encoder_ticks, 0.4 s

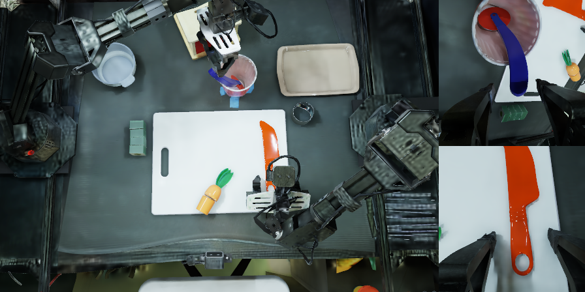R joints 39 26 16 -33 79 148, -118 -152 18, 69 2 -73, 0 -100 -3, 59. L joints 24 38 -44 -19 100 -2, 139 -14 167, -34 -3 -94, -87 -37 32, 50. Camera -223 -18 982, 20 0 -98, -2 -100 0
2493,2349,2235,1670,2946,3727,59,2322,2478,1549,1829,3190,2026,50

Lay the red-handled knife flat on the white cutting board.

2477,2312,2229,1693,2956,3708,62,2302,2448,1677,1828,3075,2015,49
